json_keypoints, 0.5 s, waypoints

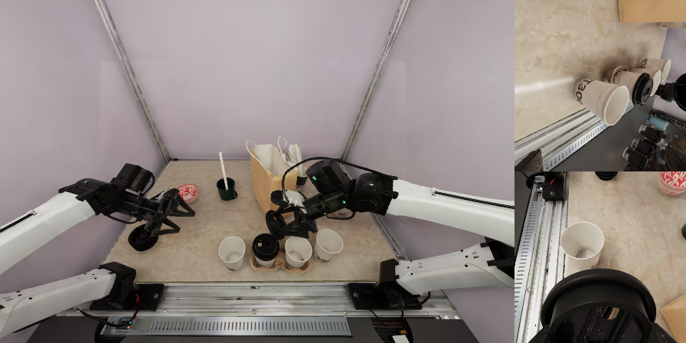R 133 -77 228, 4 75 -66, 100 -4 1, 71. L 156 232 196, 8 -74 -66, 10 -66 75, 94. Camera -155 -4 663, 77 0 -64, 0 -100 0
{"right": {"points": [128.2, -167.5, 307.4, 87.5, -75.5, 227.8, 178.0, -79.1, 228.9]}, "left": {"points": [145.7, 320.7, 275.5, 161.5, 194.3, 238.3, 149.9, 268.8, 153.4]}}

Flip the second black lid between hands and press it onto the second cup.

{"right": {"points": [118.9, -166.8, 311.8, 77.0, -108.8, 206.4, 163.0, -109.8, 206.7]}, "left": {"points": [146.8, 364.8, 271.3, 159.3, 255.7, 196.3, 141.6, 353.3, 139.0]}}
